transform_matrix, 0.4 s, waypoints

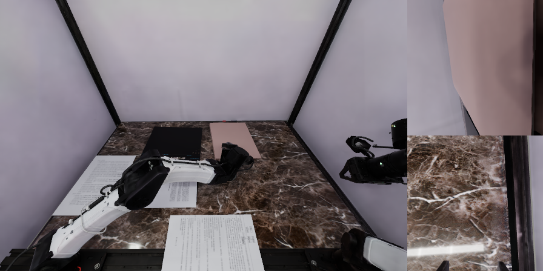R 198 -468 168, 41 -3 -91, -9 -100 0, 38. L 421 -113 49, 93 -13 -34, -34 8 -94, 84. Camera -87 1 582, 76 0 -64, 0 -100 -1
right matrix: 0.908 -0.087 0.410 0.198 -0.081 -0.996 -0.033 -0.468 0.411 -0.003 -0.912 0.168; gripper: 0.038
left matrix: -0.147 -0.336 0.930 0.421 -0.989 0.079 -0.128 -0.113 -0.031 -0.939 -0.344 0.049; gripper: 0.084

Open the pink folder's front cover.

right matrix: 0.907 -0.092 0.412 0.198 -0.084 -0.996 -0.037 -0.468 0.414 -0.002 -0.910 0.168
left matrix: -0.153 -0.333 0.931 0.421 -0.988 0.071 -0.137 -0.114 -0.020 -0.940 -0.340 0.054; gripper: 0.085
